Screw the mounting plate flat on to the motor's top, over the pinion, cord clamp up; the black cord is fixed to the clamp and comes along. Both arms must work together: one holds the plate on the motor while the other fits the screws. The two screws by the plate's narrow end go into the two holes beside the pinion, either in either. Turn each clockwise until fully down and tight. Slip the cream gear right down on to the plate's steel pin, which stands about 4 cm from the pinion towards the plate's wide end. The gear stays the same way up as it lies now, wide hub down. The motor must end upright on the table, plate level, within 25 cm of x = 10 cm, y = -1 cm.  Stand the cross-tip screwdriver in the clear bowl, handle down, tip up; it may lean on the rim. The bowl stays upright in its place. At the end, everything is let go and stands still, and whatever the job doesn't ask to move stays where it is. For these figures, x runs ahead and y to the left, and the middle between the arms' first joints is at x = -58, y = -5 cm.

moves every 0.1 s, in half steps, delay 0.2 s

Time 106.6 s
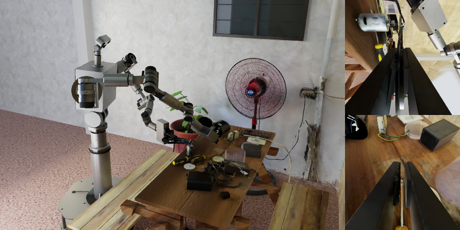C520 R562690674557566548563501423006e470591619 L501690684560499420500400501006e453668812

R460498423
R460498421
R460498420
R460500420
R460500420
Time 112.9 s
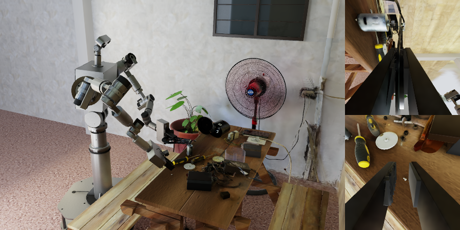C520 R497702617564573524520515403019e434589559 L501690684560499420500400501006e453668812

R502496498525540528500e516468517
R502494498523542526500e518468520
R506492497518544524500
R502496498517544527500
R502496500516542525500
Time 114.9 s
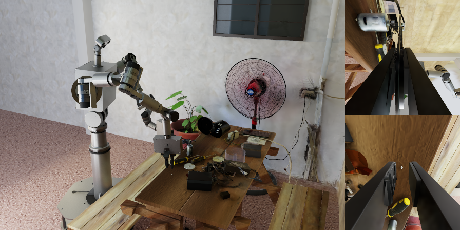C520 R494700614506600500405505531018e449581575 L501690684560499420500400501006e453668812

R498524500501514506500e516506519
R500530500e516506519
R500530498
R498532498
R498524500
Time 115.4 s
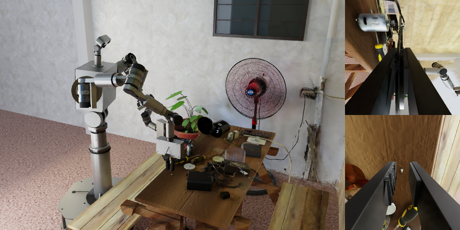C520 R495706614500600500412500547018e454583580 L501690684560499420500400501006e453668812

R500514500
R500506500
hold
hold
hold
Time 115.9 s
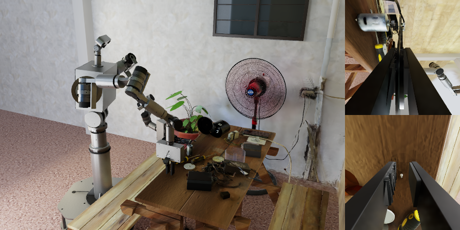C520 R494710614500600500412500547018e455586581 L501690684560499420500400501006e453668812

R500502500498500500495
R500504500498500500495
R502504502
R500504498
R500506498
R500506500
R500504500
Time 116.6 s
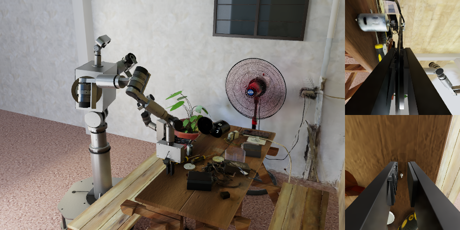C520 R495711614500600500412500547014e456586582 L501690684560499420500400501006e453668812

R500504500
R500506500500502498500
R500506500e505492510
Re507492511
hold
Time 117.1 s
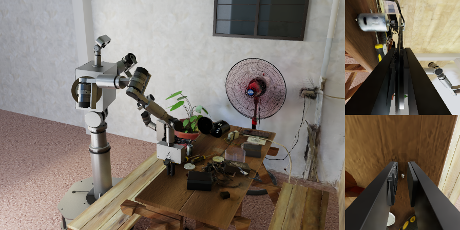C520 R495712614500600500412500548014e456587582 L501690684560499420500400501006e453668812

hold
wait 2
R500502498
R500504498
R500504500
R500504500
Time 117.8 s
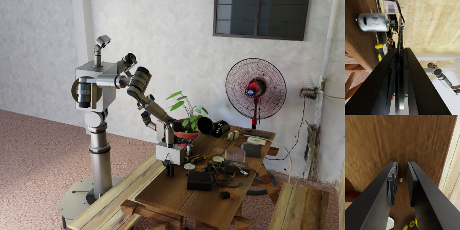C520 R494713614500600499412500548014e457586583 L501690684560499420500400501006e453668812

R500504500
R500506500
R500504500
R500504500
R500506500e505496512
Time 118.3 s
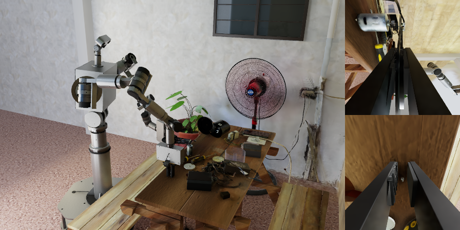C520 R495713614501600499412501548014e457586583 L501690684560499420500400501006e453668812

R498504498e507494511
R500500500
R500500500
hold
R500498498
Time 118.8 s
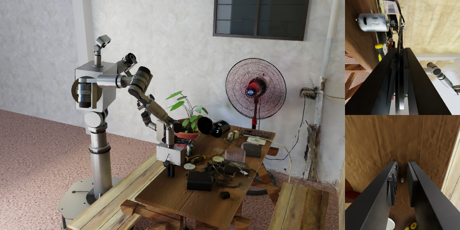C520 R495714614501600500412501548014e458586585 L501690684560499420500400501006e453668812

R500496498
hold
hold
hold
R500500502
hold
R500502500
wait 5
R502502502
R504502504
hold
hold
